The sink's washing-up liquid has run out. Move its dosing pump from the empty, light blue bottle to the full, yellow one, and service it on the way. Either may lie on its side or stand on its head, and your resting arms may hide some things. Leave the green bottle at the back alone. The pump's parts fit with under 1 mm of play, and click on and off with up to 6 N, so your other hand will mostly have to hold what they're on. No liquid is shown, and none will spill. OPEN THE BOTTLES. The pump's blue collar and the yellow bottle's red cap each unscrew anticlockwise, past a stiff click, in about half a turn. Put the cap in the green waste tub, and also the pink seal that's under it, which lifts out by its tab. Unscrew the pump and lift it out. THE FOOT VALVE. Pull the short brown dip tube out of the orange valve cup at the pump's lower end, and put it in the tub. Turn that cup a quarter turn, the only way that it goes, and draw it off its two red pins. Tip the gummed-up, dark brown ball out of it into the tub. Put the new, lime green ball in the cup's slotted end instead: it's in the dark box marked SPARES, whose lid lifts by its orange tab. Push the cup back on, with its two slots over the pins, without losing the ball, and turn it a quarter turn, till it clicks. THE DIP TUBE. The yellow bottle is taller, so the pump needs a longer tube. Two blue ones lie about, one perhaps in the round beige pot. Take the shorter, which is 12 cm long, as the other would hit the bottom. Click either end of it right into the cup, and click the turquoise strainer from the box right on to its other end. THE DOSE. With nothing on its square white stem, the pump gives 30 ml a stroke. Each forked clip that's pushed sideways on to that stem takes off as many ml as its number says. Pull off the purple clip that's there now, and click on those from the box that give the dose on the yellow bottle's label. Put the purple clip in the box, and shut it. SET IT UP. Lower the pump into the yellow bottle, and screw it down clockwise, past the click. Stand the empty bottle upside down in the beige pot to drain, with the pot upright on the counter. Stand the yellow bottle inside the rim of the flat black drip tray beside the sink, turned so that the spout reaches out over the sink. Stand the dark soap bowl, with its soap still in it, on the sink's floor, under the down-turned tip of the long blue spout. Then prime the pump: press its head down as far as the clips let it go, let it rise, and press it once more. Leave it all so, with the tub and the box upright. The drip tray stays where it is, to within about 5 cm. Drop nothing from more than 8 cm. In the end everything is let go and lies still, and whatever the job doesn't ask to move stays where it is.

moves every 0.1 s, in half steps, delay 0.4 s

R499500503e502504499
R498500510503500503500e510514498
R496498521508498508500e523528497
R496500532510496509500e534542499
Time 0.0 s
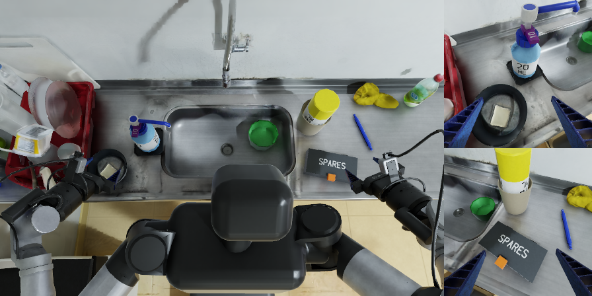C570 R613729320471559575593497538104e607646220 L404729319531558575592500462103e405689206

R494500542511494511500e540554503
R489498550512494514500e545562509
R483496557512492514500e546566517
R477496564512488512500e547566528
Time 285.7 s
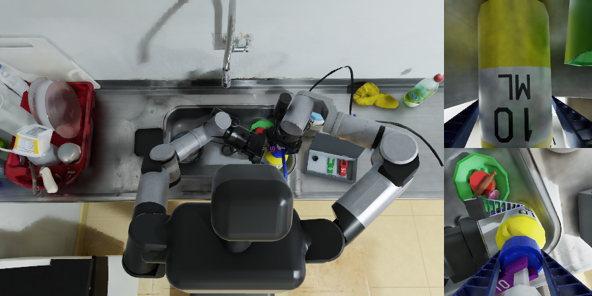C570 R553758341499600501589501454056e607670309 L557776338584545471533500594089e455723315

L500500500500500500460
L498498501
L498500501
L500500500
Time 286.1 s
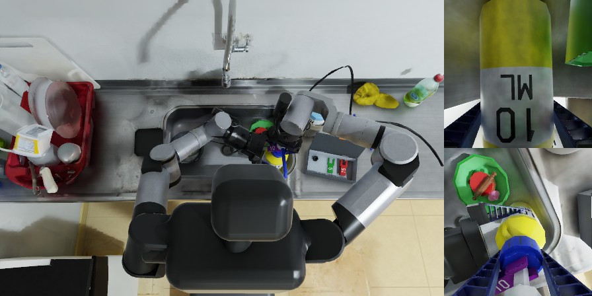C570 R553758341499600502589501454056e607670309 L557777338584545470533500594088e455723315

L500500500
R499500498500500500531 L500498500
R499500498500500500531 L500498500
R499500498498500501525 L500500500
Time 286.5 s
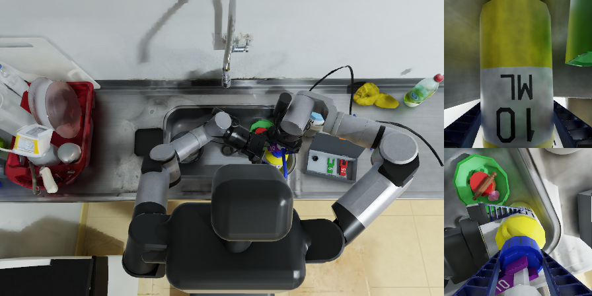C570 R553758341499600502589501454056e607670309 L557777338584545471533500594088e455723315

R499500498498500501507
hold
hold
hold
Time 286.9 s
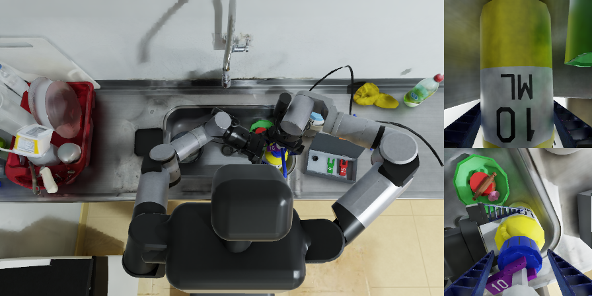C570 R554758341499600501589501454084e607670309 L557777338584545471533500594088e455723315

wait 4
R500470504e499488498
R501406508e498462490
R500352511e497442482
R496372506e497452482
R497440503e498478490
R501486502
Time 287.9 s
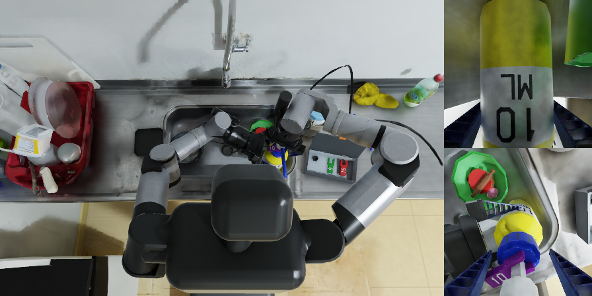C570 R554750340500600499589500455085e607668308 L557777338584545471533500594088e455723315

R503496501
R503498501
R503498503
hold
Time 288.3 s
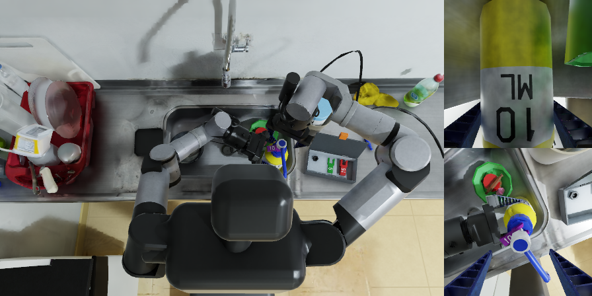C570 R553734341499600501589501455085e606661306 L557777338584545471533500594088e455723315

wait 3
R500500500e500500500
R497500499502508499500e500500500
R496500500502516499500e498500501
R491498499500522500500e497502503
R487498499500530500500e497502503
R486502497500534500500e495502504
R485502495500538500500e497504503
R483500496500542500500e496504506
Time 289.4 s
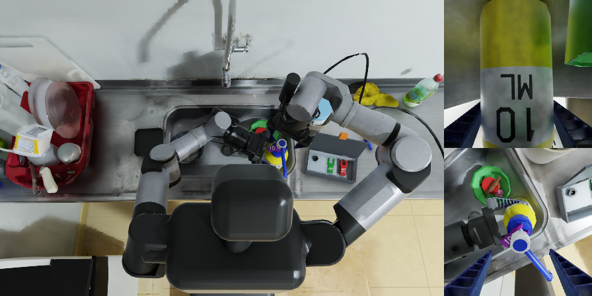C570 R553734341500600502583501445085e606661306 L557777338584545471533500594088e455723315

R481500497500542500500e496504506
R483502496498542501500e496504506
R483502496498542501500e497504503
R483500496499542503500e497504503
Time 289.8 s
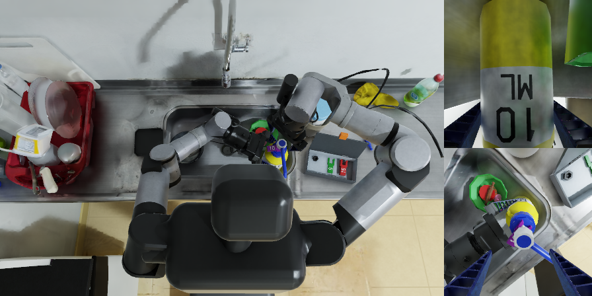C570 R550733341501600502563501422085e606662306 L557777338584545471533500594088e455723315

R483500496501538502500e497504503
R486500497500536500500e497502503
R486500497498530501500e495502504
R486500497499524503500e497502503
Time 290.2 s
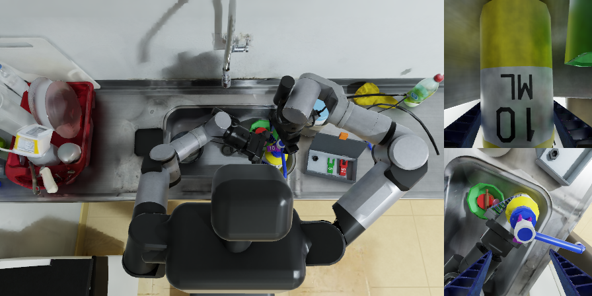C570 R547733340501600501534500406085e605662307 L557777338584545471533500594088e455723315

R488500498501518502500e499502503
R493502499500510500500e499502503
R497502497e499502503
R497500499
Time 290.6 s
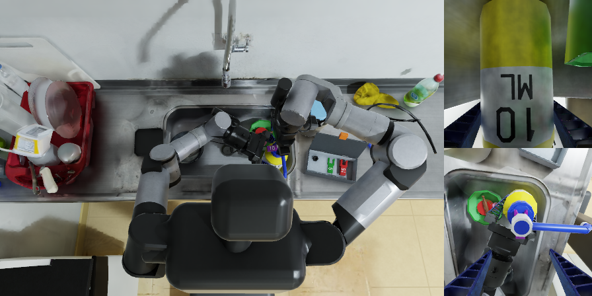C570 R545733340500600500511500401085e605663308 L557777338584545471533500594088e455723315

hold
hold
hold
hold
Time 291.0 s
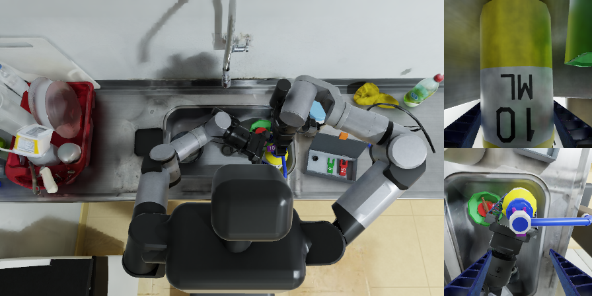C570 R544733340500600500506500400085e604663308 L557777338584545471533500594088e455723315

hold
R499512498
R499524498500498500500
R501530497
R501530497
R501526497498498501500
R500524496
R501520497500498500500
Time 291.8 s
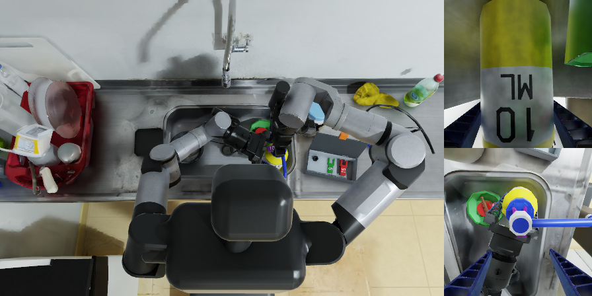C570 R544737340500600501507501400085e605664308 L557777338584545471533500594088e455723315

R501518497
R501518497
R501518497499498498500
R499516498
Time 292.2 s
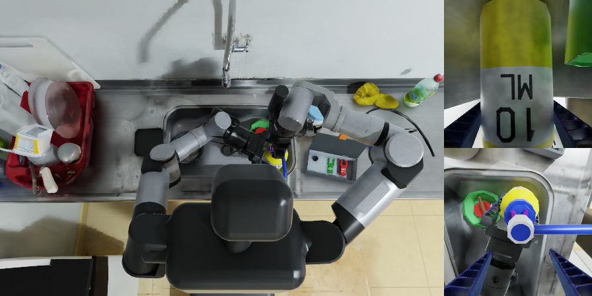C570 R544741340500600500508500400085e605666309 L557777338584545471533500594088e455723315

R499514498
R501512497
R501512497
R501510497
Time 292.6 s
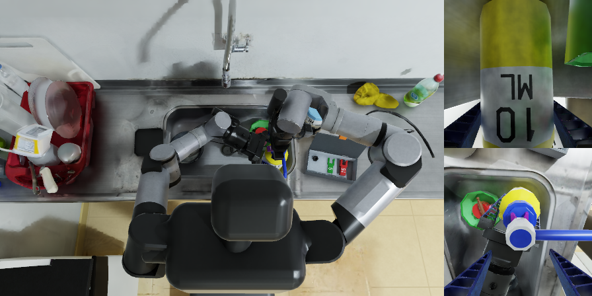C570 R544744340500600501509501400085e605667309 L557777338584545471533500594088e455723315

R501510497
R500510500500498500500
R502508499
R501508497
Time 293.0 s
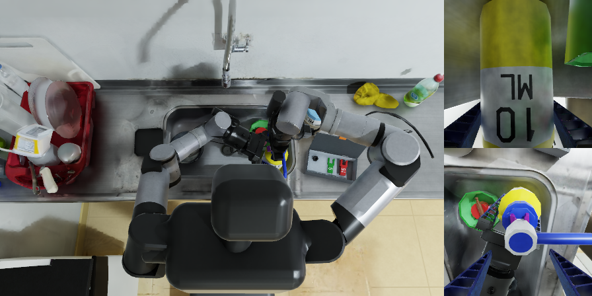C570 R544746340500600500509500400085e605668310 L557777338584545471533500594088e455723315

R501508497
R502506499
R502506499
R500508500
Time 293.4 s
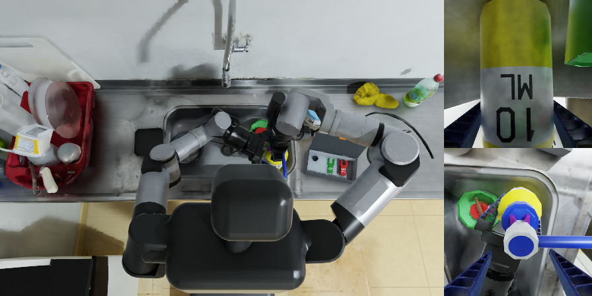C570 R544748340500600501510501400085e605669310 L557777338584545471533500594088e455723315

R499508498
R501506497
R501506497
R502508499
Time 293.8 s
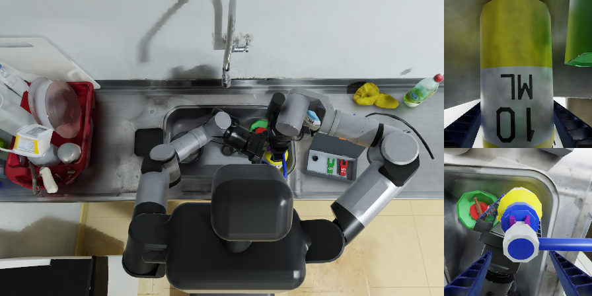C570 R544749340500600501510501400085e605669310 L557777338584545471533500594088e455723315

R502508499
R501506497
R499504498
hold
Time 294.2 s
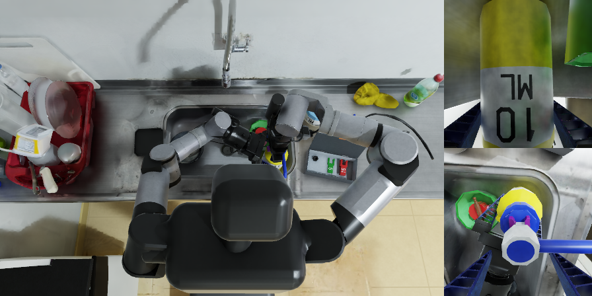C570 R544749340500600501510501400085e605669310 L557777338584545471533500594088e455723315

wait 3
R502500499500498500460
R500500500500498500460
R500500500500500500460
R500500500500500500460
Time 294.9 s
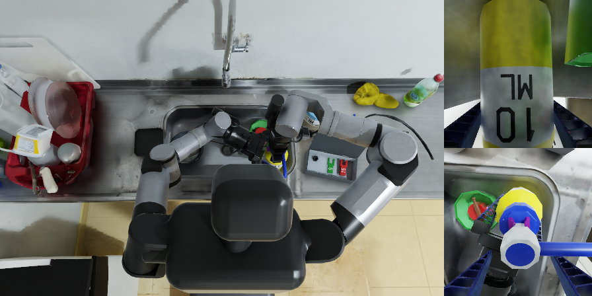C570 R544750339500600500510500400085e605670310 L557777338584545471533500594088e455723315

R500500500500500500460
R500500500500500500475
R500500500500500500481
R500500500500500500481
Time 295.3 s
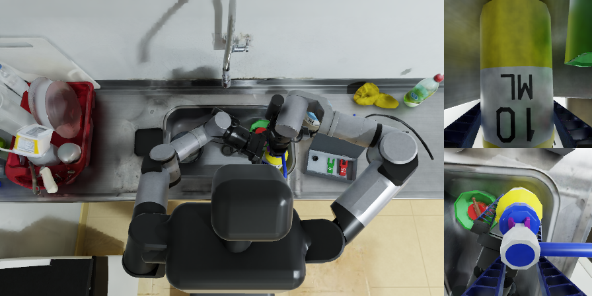C570 R544750339500600500510500401025e605670310 L557777338584545471533500594088e455723315

R500500500500500500481
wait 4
R486498502500502500490e490500508
R456496503500510500490e469500524
R444494502501510502490e461500527
R470494502e479498513
R493496503
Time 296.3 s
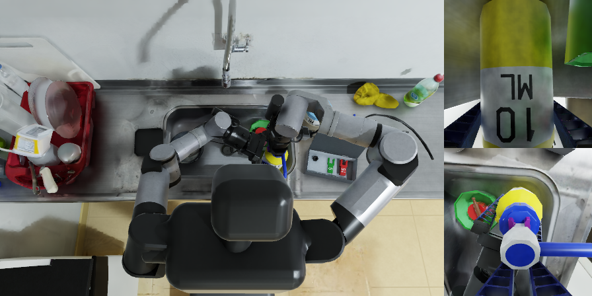C570 R543750339501600500509500400019e604670311 L557777338584545471533500594088e455723315

hold
hold
hold
R496496506499506507490e509506496
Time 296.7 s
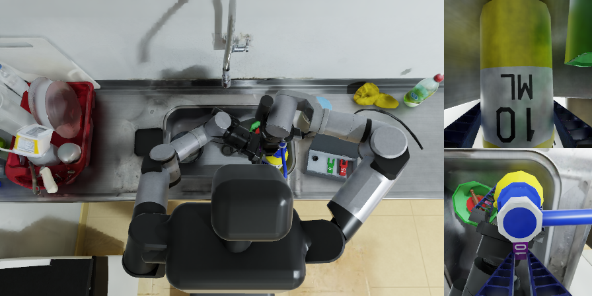C570 R537750339500600500505500400019e601670313 L557777338584545471533500594088e455723315

R499490524496524526490e538522477
R517480551494542544490e571536453
R546470578499556548490e584536432
R575464592503560544490e579526424
R589464582508552534490e562514426
R571474555508534518490e539506449
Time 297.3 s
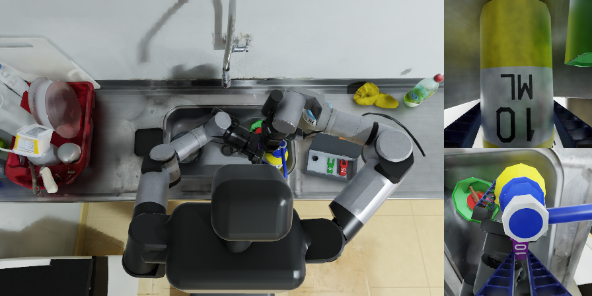C570 R537748345483598499490497401019e607673308 L557777338584545471533500594088e455723315

R531488522503514507490e517502478
R506496504
hold
hold
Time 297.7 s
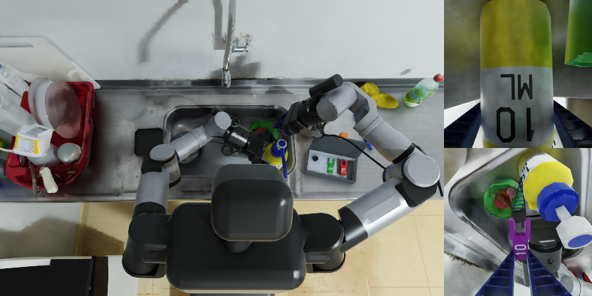C570 R552741360461591513457495410019e619677297 L557777338584545471533500594088e455723315

hold
R508506492501498497490e504502494
R529526475499494492490e513506484
R553548450497490482490e518512471
R576562429494486474490e524514459
R587564414492482471490e526510452
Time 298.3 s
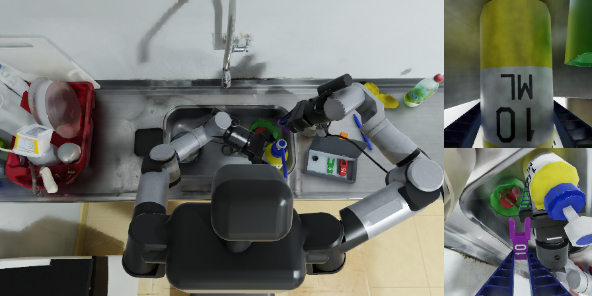C570 R553741361461591514456495411019e622678294 L557777338584545471533500594088e455723315

R594562409492480466490e524506449
R592552409492478466490e521500452
R583538418491480469490e515494457
R564526436494484474490e510492468
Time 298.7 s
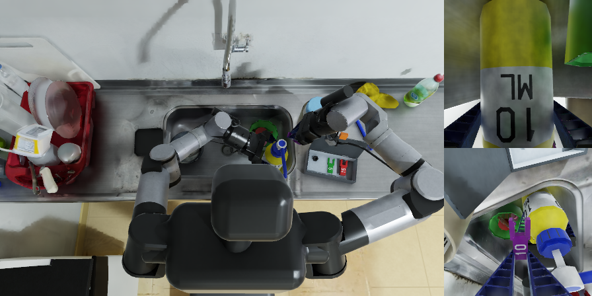C570 R568752348476597508464499407019e625679287 L557777338584545471533500594088e455723315

R538514460496490484490e505496481
R515504483498496494490e501498493
R503500497
hold
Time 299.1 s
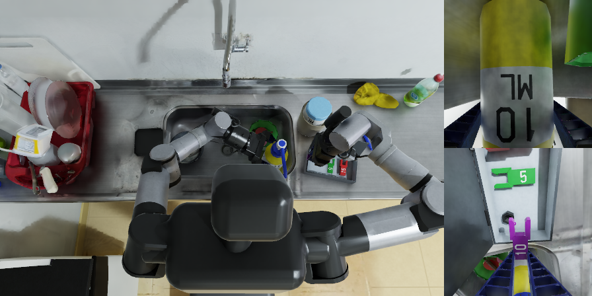C570 R585761332498600501478501403019e629679279 L557777338584545471533500594088e455723315

hold
hold
R500520500e501512502
R501558502e500532506
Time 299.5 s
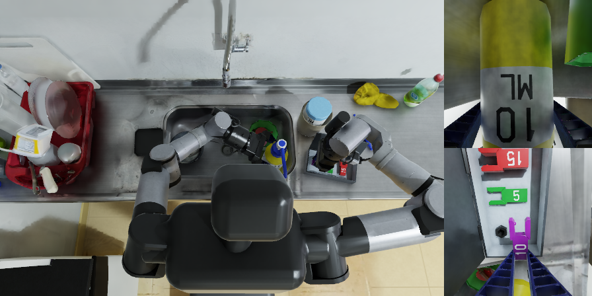C570 R587761329500600500479500402019e629680277 L557777338584545471533500594088e455723315

R498570496e499538507
R499540492e499520503
R498510496
hold
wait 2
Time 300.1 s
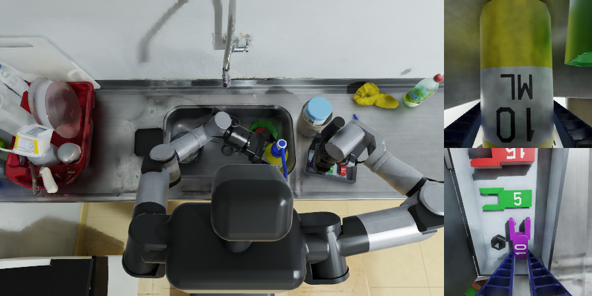C570 R587771329500600500480500402019e629684278 L557777338584545471533500594088e455723315

R500500500500500500514
R500500500500500500512
R500500500500500500509
hold
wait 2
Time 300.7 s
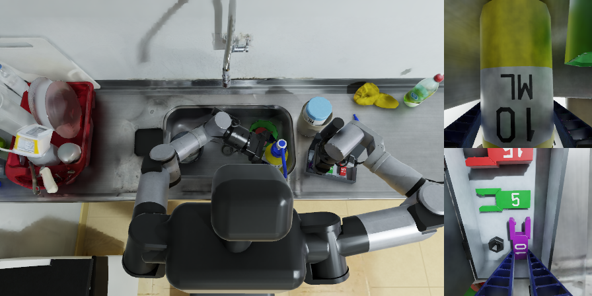C570 R587771329500600500479500402029e629684278 L557777338584545471533500594088e455723315

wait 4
R500480500e499490498
R500442500e500468496
R502432504e500462494
R500462506e498480496
R500490500
hold
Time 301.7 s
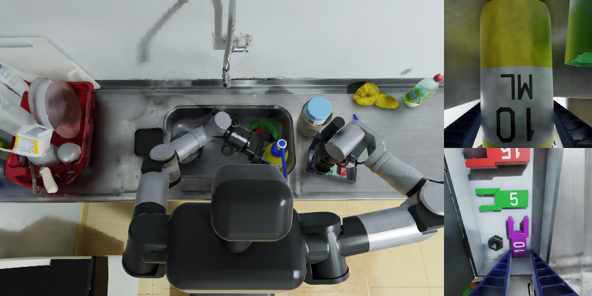C570 R587766329500600499479499402029e629682278 L557777338584545471533500594088e455723315

hold
hold
hold
Re500502500
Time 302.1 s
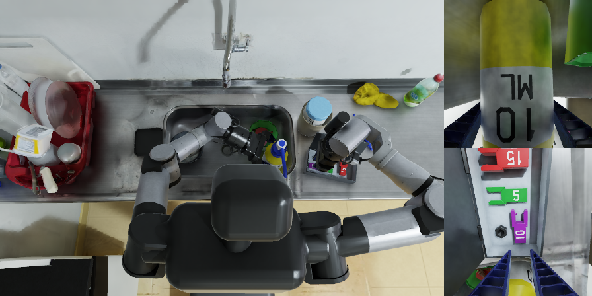C570 R587762329500600500479500402029e629679277 L557777338584545471533500594088e455723315

R502500499500492500500e501502497
R506502498502482499500e502504495
R507504497503476501500e504506490
R511504495504470500500e504506488
R514502496504466498500e505506485
R517502495506460498500e505504485
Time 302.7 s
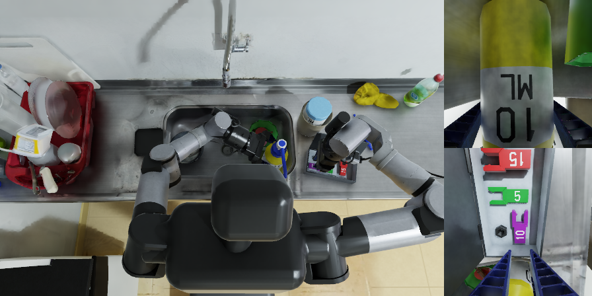C570 R588761329500600501486501401029e629679276 L557777338584545471533500594088e455723315

R519502494506458498500e505504481
R520502491505458496500e505504481
R524500494505456496500e505502481
R525500492504456494500e504500479
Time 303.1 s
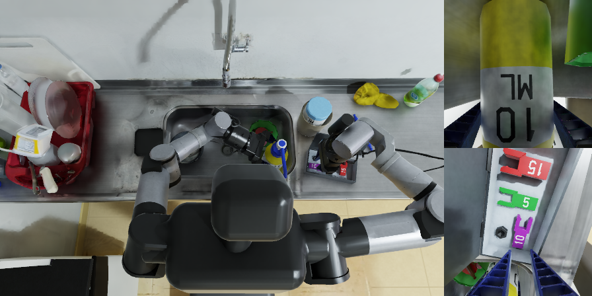C570 R590762328500600504513504401029e630680273 L557777338584545471533500594088e455723315

R526500494506458493500e504500479
R526500494504460494500e502498480
R524498494504464494500e502498484
R522498495504470494500e503496486
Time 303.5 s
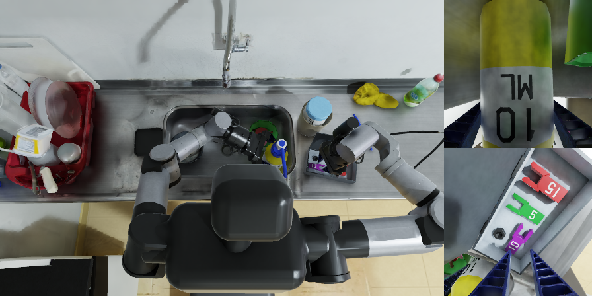C570 R595762327501600508545507411029e631680269 L557777338584545471533500594088e455723315

R517498495502474495500e502496488
R514498498500480496500e500498494
R508498499501490497500e501500497
R504500500e499500498
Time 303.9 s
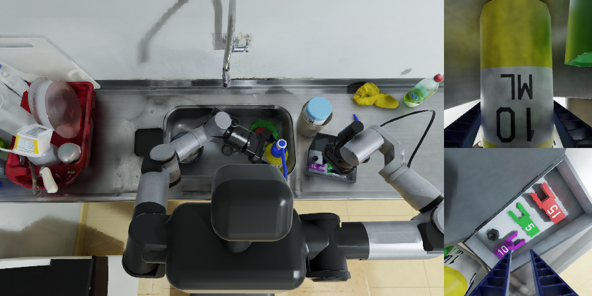C570 R599762325502599512568507427029e632680266 L557777338584545471533500594088e455723315

hold
hold
hold
hold
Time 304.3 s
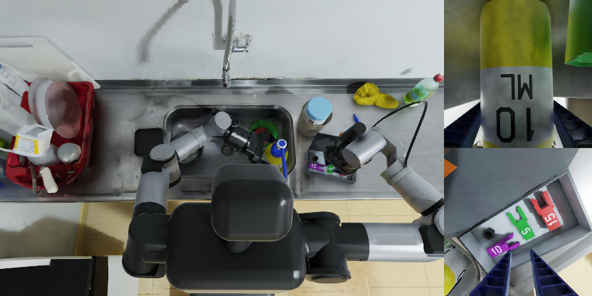C570 R601762325503599513575506434029e632679264 L557777338584545471533500594088e455723315

R502500499500496500500e500500500
R502502499502490499500e501506493
R504506498504482500500e502516484
R509508496504472500500e504522474
R517508493506470500500e503524466
R527506491509468496500e501524456
